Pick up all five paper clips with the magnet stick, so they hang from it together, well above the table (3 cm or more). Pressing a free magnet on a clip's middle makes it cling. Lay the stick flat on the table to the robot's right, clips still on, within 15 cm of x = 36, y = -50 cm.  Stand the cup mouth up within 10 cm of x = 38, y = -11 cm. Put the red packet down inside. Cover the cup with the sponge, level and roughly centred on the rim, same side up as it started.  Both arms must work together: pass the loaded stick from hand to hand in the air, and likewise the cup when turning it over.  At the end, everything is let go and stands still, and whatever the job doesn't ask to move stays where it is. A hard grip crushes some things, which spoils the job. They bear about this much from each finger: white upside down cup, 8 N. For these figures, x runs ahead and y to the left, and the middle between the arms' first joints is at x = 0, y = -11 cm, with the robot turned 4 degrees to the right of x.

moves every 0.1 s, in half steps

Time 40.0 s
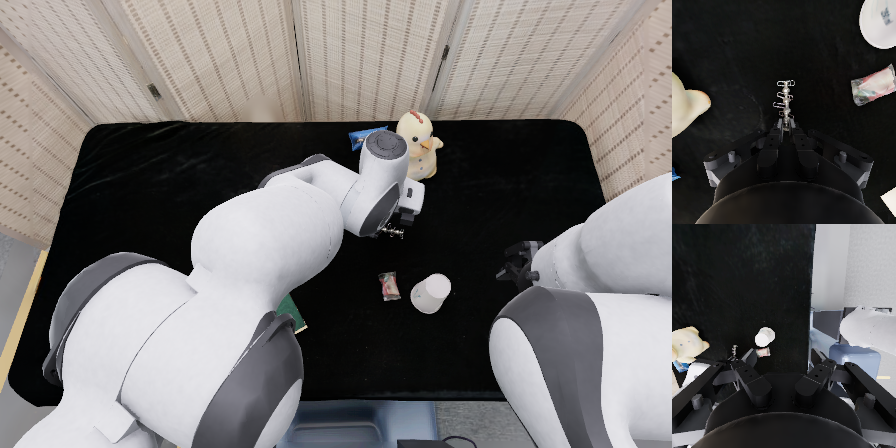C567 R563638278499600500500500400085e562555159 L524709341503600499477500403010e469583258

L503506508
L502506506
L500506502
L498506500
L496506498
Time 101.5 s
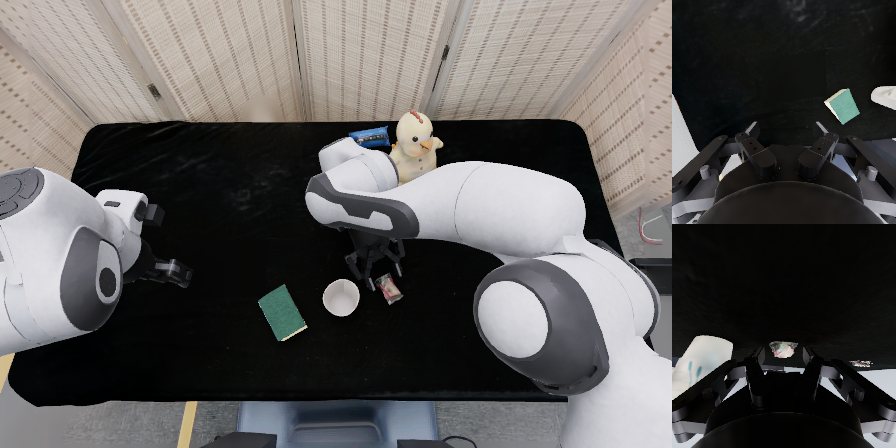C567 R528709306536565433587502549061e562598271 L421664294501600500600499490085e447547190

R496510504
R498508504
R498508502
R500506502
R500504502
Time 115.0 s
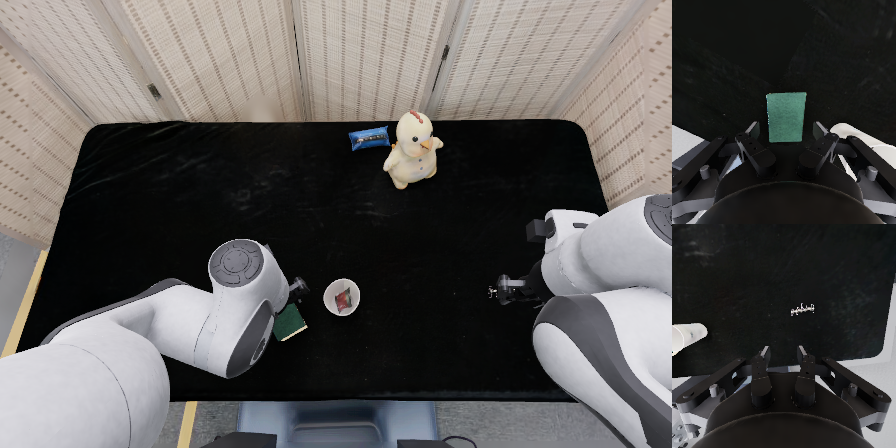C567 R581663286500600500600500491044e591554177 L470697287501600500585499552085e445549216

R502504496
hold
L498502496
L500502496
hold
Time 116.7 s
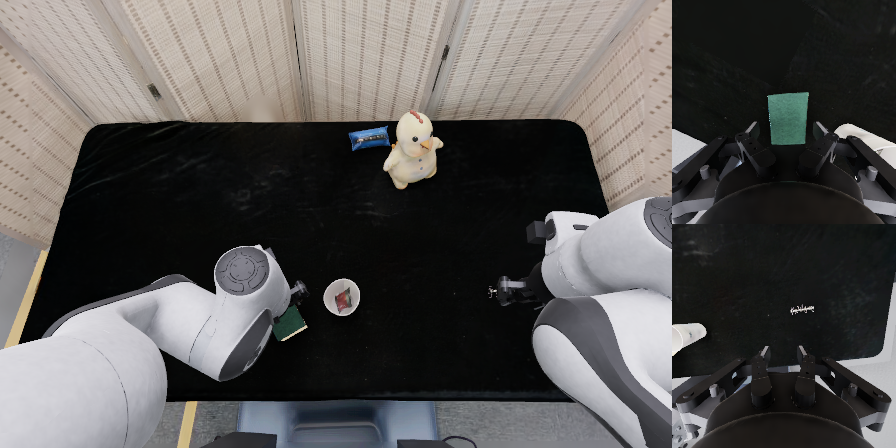C567 R581663285500600500600500490044e590554176 L469700286498600502587501550085e443550219

L506562502496496494500
L510556503494496494500
L512548507494496494500
L513534511496496496500
L511522515
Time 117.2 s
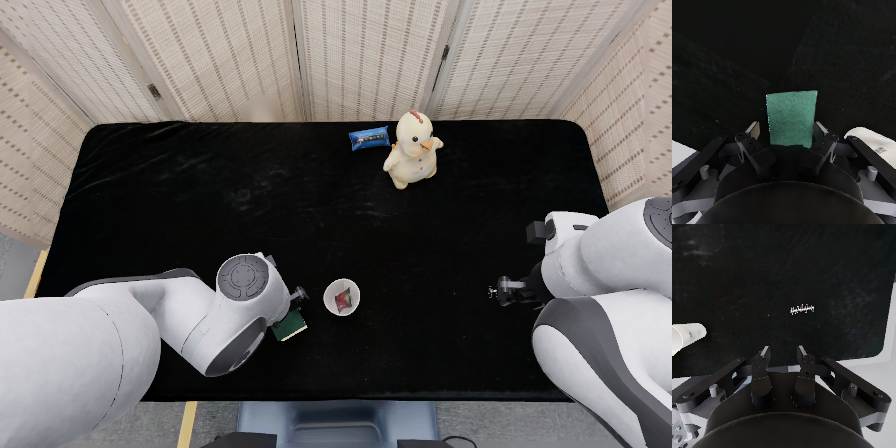C567 R581663285500600500600500490044e590554176 L469707285500600501587500549085e439552228

L509516515
L507512512
L505510512
L505510512
L505510510
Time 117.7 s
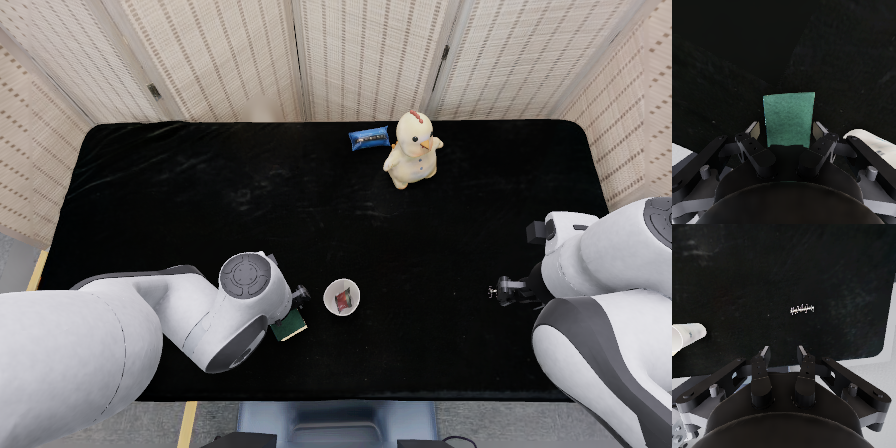C567 R581663285500600500600500490044e590554176 L469708286500600501586500550085e438553230

L504510506
L502506502
hold
hold
hold
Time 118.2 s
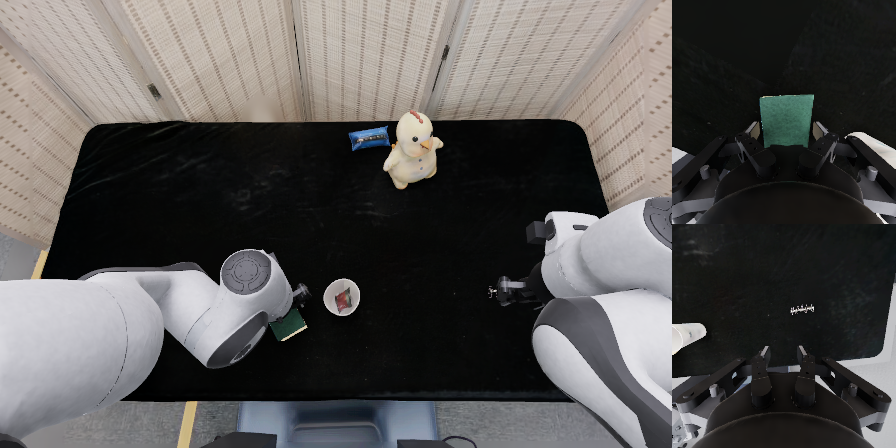C567 R581663285500600500600500491044e590554176 L470709287501600500586499551085e438554232

hold
hold
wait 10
L500500496
L500502496
L498502496500500500473
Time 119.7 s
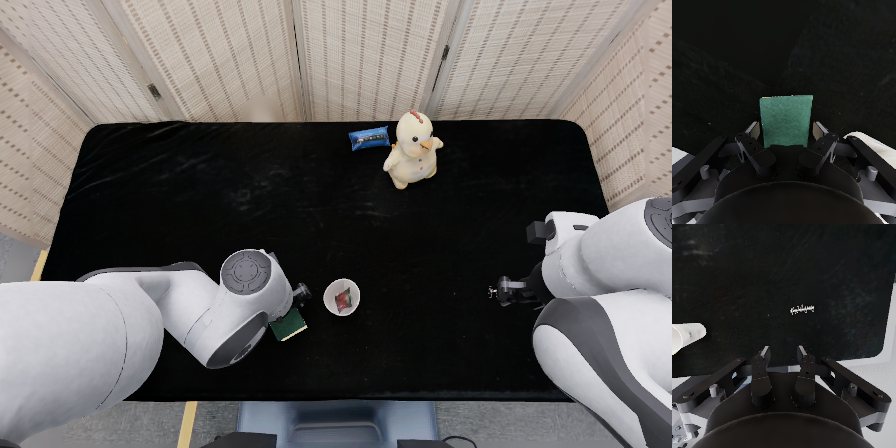C567 R581663285500600500600500491044e590554176 L470709287501600500586499551083e438554231

L498500498500500500473
L500500500500500500476
L500500500500500500486
L500500500500500500495
hold
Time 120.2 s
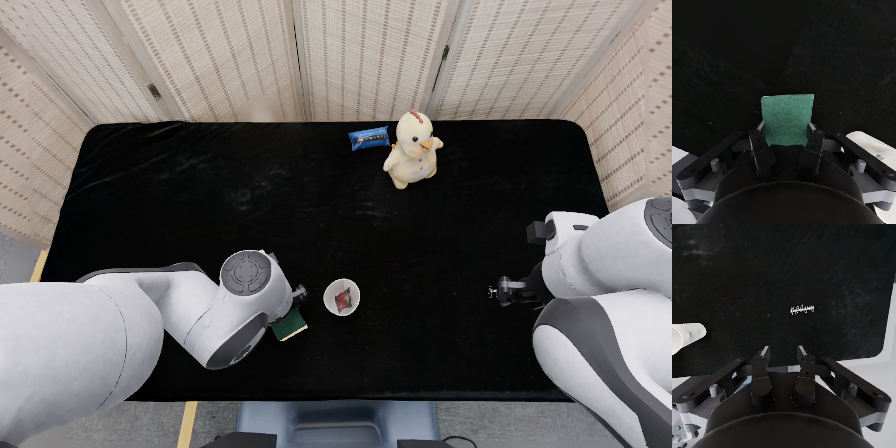C567 R581663285500600500600500491044e590554176 L470709287500600500586499551058e438554231

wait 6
L500496500
L500490500
L504464500
L508440503
L514402505
L518374505
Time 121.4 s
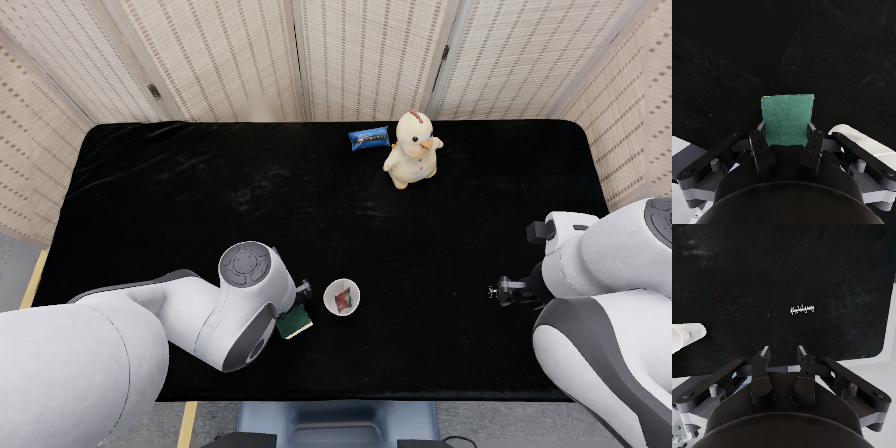C567 R581663285500600500600500491044e590554176 L473701287503600499585498553058e442551222

L528354506502504506500
L537342510504506506500
L567360516504506504500
L593384518502506502500
L617438519
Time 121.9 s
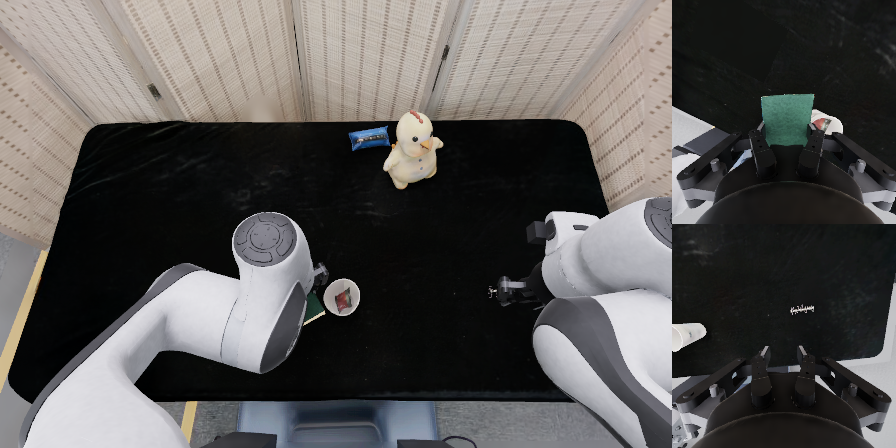C567 R581663285500600500600500491044e590554176 L483677290499600502586500551058e453548198

L633484521
L619524520494498496500
L603546523490498495500
L573550525491498491500
L550546525491496489500
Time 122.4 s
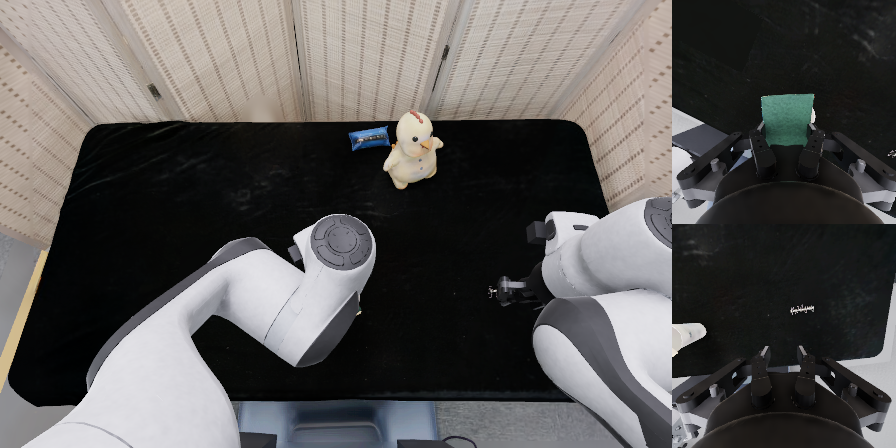C567 R581663285500600500600500491044e590554176 L499680290496600503587502550058e452548207

L535536522493496490500
L525528520495498492500
L521518517496498494500
L519512517498498494500
L515508517498498494500
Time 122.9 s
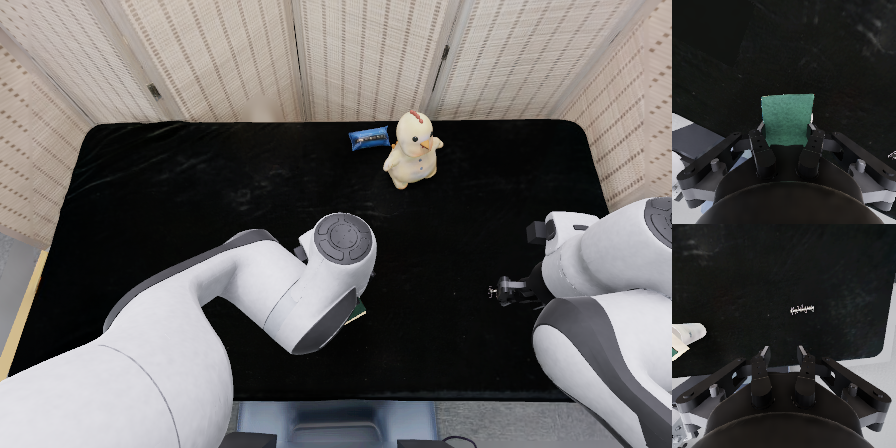C567 R581663285500600500600500491044e590554176 L501684291498600501586501550058e448549216

L513504517
L511502517
L511502517
L511502517
L511502517
L509502515
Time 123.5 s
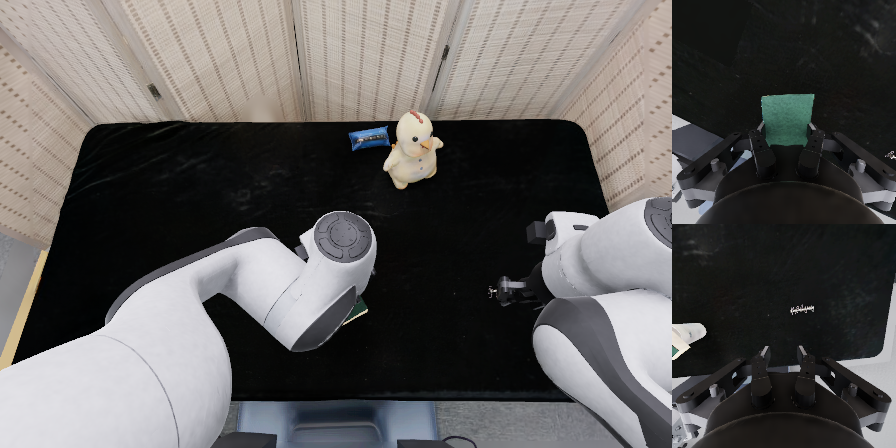C567 R581663285500600500600500491044e590554176 L502684292499600501586500551058e448550218

L507502510
L504502506
hold
hold
hold
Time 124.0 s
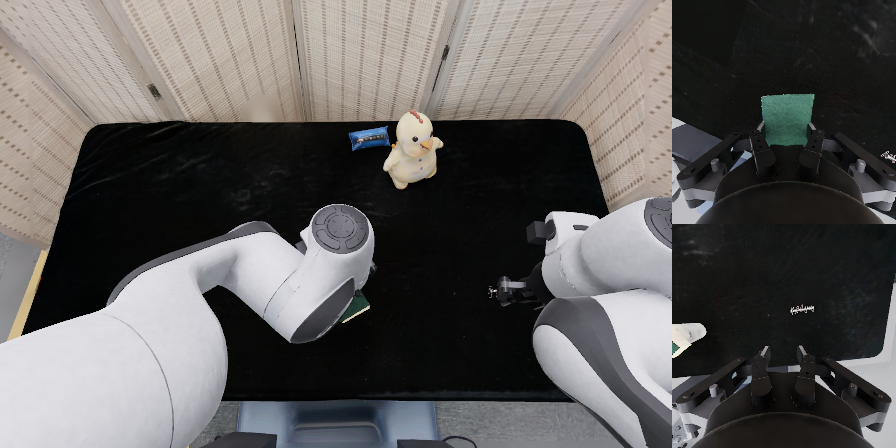C567 R581663285500600500600500491044e590554176 L503685293501600500586499551058e446550221

hold
hold
hold
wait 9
L498500496
L498502496
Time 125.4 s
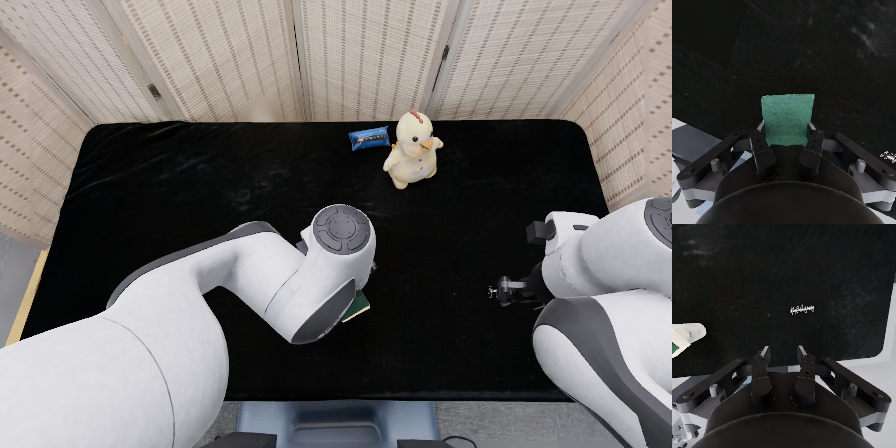C567 R581663285500600500600500491044e590554176 L503685293501600500586499551058e447550220

L498502496
hold
hold
hold
hold
L500500500500500500527
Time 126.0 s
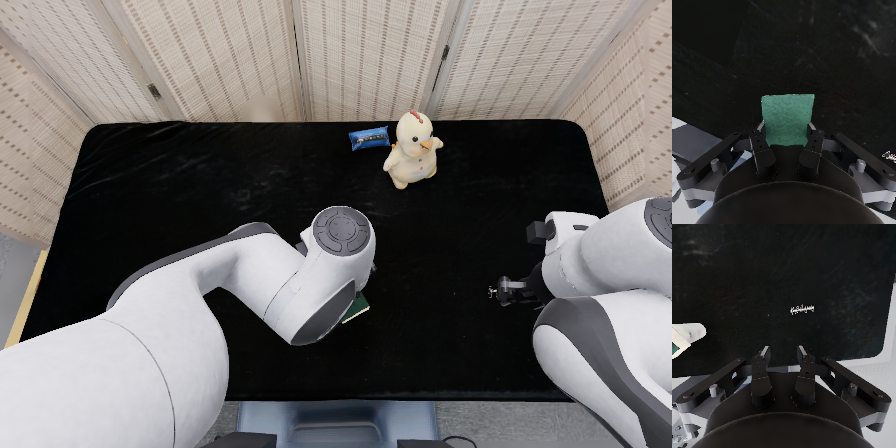C567 R581663285500600500600500491044e590554176 L503685293501600500586499551058e447550220

L500500500500500500527
L500500500500500500524
L500500500500500500515
L500500500500500500506
hold
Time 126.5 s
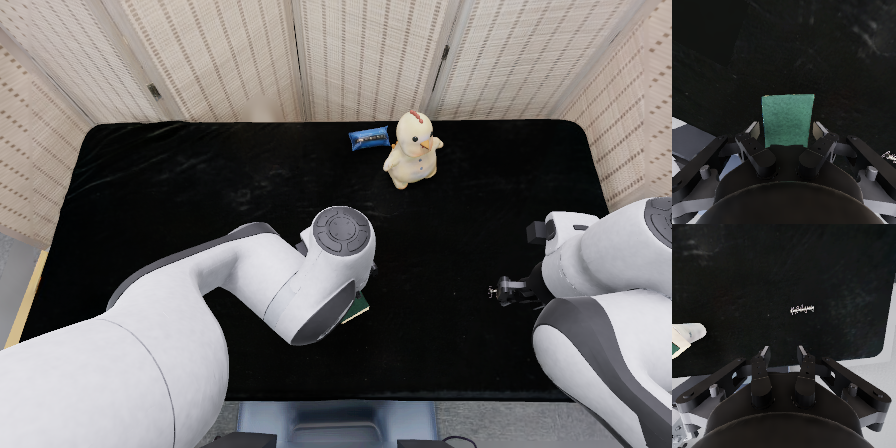C567 R581663285500600500600500491044e590554176 L503685293501600500586499551085e447550219

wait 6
L500496500
L500492498
L500476498
L498462496
L486440495
L474424496
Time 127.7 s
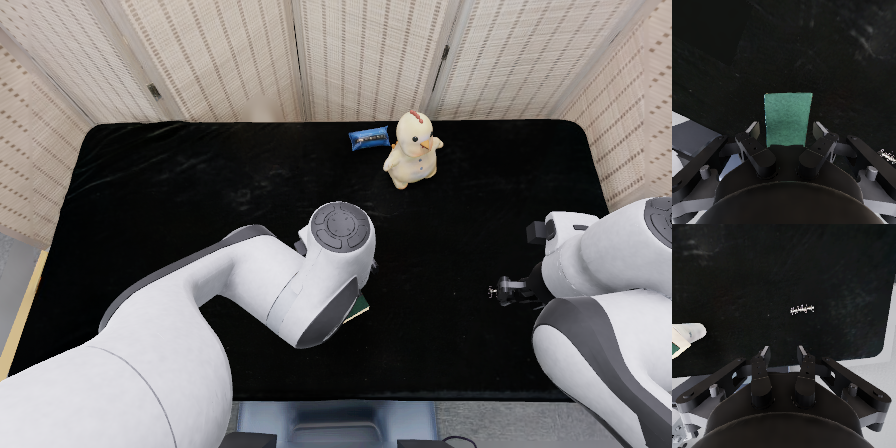C567 R581663285500600500600500491044e590554176 L503680293501600500585499553085e449549213

L436420498
L404420498
L368424496
L346430490
L357442485
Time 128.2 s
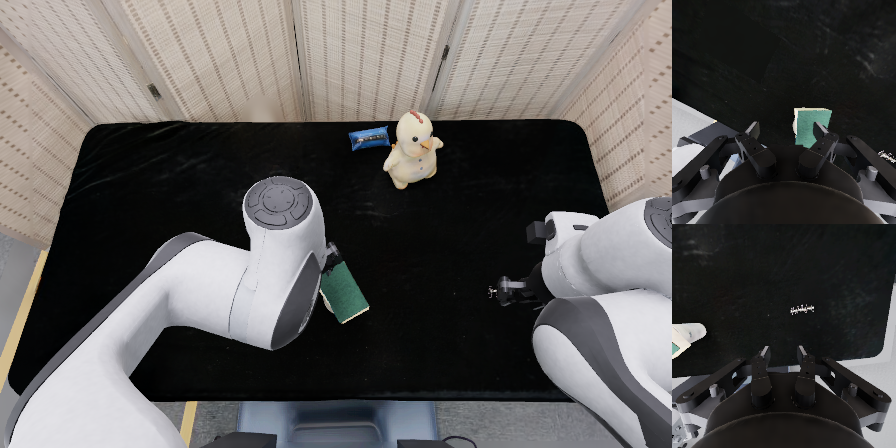C567 R581663285500600500600500491044e590554176 L483667294499600500585501553085e455548194

L377452482
L429472481500506498500
L469486484498506496500
L497496486496506496500
L507500488496506494500
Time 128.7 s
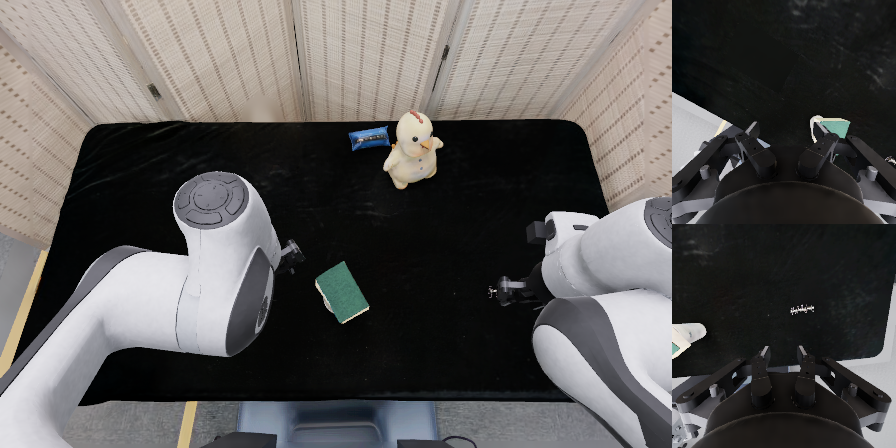C567 R581663285500600500600500491044e590554176 L470662292498600502585501553085e456550184

L508502493496506494500
L506502492496506494500
L504502494496506496500
L502500496
hold
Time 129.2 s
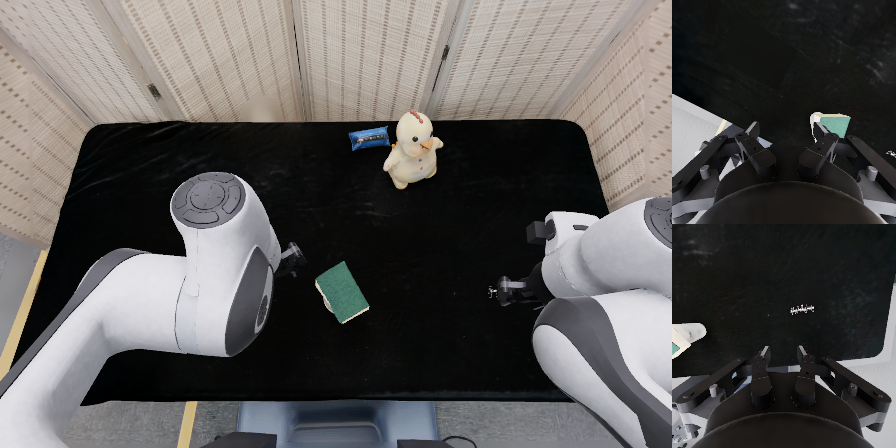C567 R581663285500600500600500491044e590554176 L470662291500600500586500551085e456550184

hold
hold
hold
hold
hold
